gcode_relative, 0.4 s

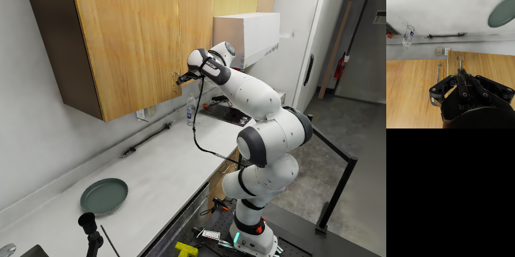R 516 -172 777, 81 -2 -58, 2 100 0, 9. Camera -177 670 1145, 50 -70 -51, -81 -58 0

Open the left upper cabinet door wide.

G91 G1 X-55.1 Y23.9 Z0.0 A0.0 B0.1 C-5.6 S0.1
